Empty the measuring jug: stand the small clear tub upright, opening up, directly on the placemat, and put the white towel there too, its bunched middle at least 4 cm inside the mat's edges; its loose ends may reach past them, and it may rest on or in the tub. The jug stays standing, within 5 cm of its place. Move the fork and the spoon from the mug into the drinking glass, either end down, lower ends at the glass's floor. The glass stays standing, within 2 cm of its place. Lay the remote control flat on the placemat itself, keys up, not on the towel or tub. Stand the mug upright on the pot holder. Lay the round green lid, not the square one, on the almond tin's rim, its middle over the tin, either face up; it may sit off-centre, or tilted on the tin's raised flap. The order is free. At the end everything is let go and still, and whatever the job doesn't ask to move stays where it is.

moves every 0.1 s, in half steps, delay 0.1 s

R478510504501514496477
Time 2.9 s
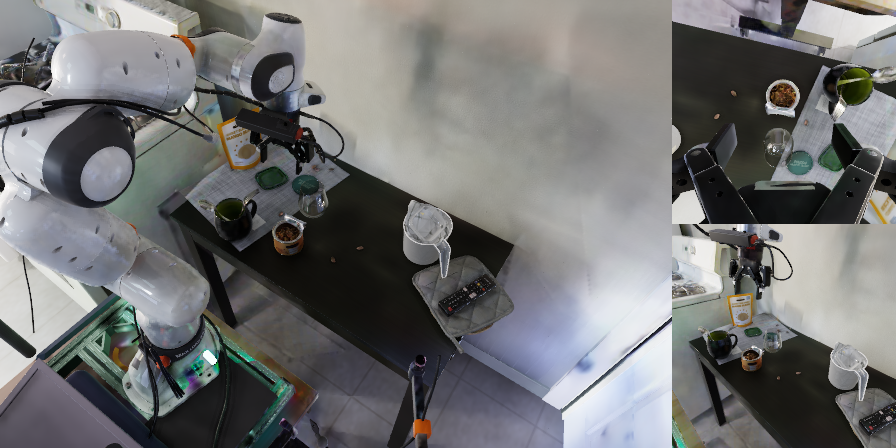C551 R467694447490599487592504461085e412594357

R458522508505526491477
R427536515508546485481
R402544516510560480491
R390546513513568477500
R389544509514572475500
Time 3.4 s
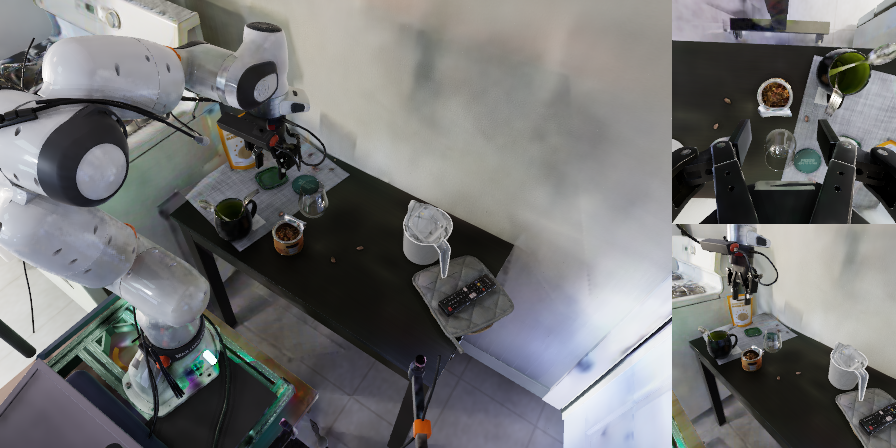C551 R458700450494599490582499442062e409595356

R397542506516574474500
R404540504516576474500
R412538504517576475500
R417538505517578475500
R424536503516578477500
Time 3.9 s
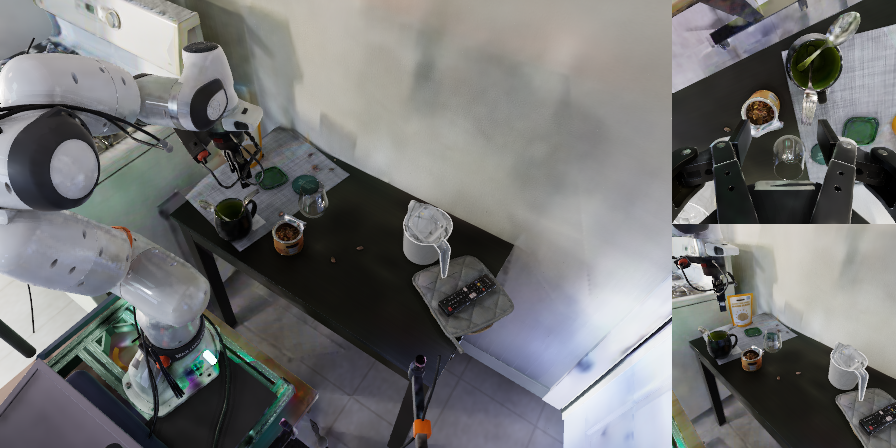C551 R438710453508600497548494412062e400596351

R431534504516578477500
R438534506514576475500
R442534507514574475500
R427546512511554483500
R412558517508534491500
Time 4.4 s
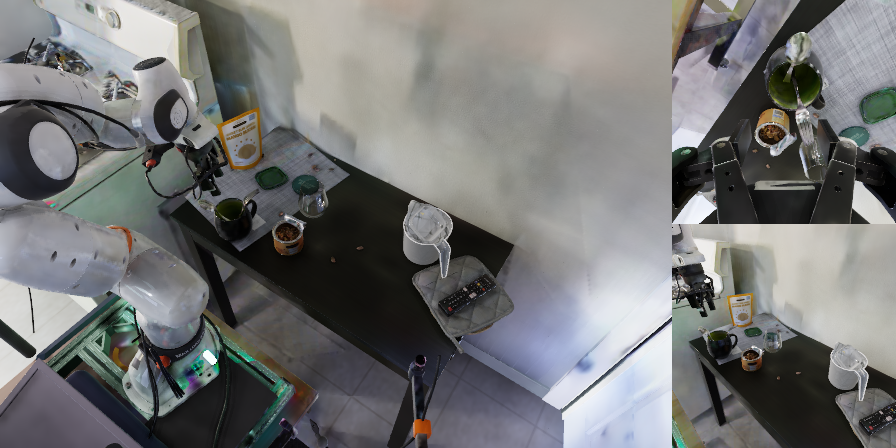C551 R423717454522597498504497400062e393598352

R416562518504520496500
R430560517503516500500
R458542516501512501500
R482522516501508501500
R496508516
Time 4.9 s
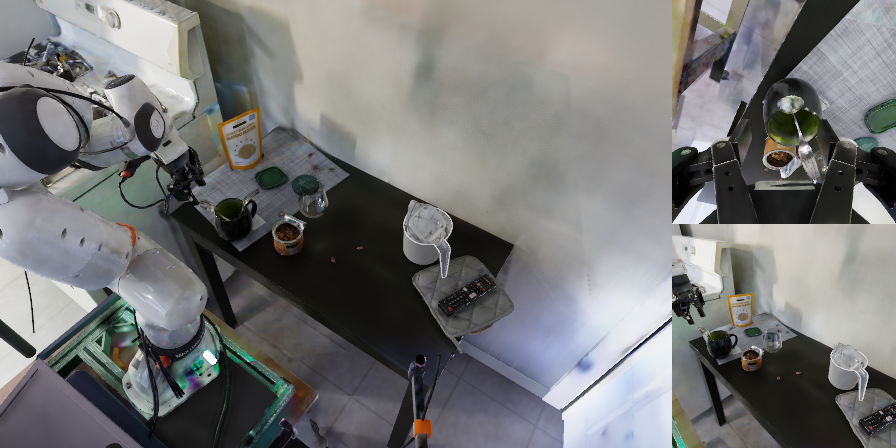C551 R409726455526597498492500400062e391598357

R501500514
R499498513
R499498513
R499500510
R500502506
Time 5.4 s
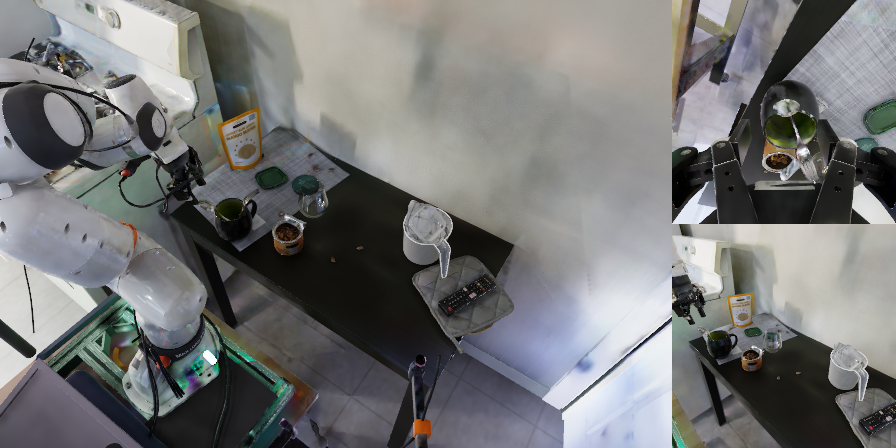C551 R409727456525597499491501400062e392597359

hold
hold
hold
hold
hold
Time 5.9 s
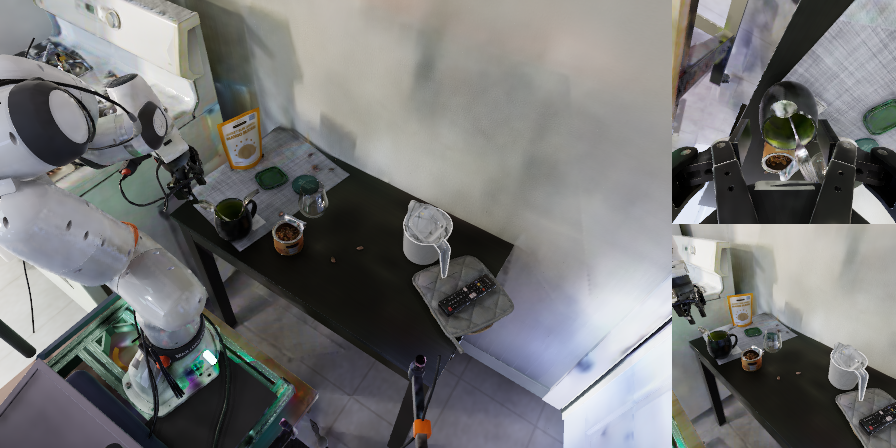C551 R409727457525597498490501400062e393597361

hold
R504516498
R510534498
R514550497
R515562492
R514558491
R511550491
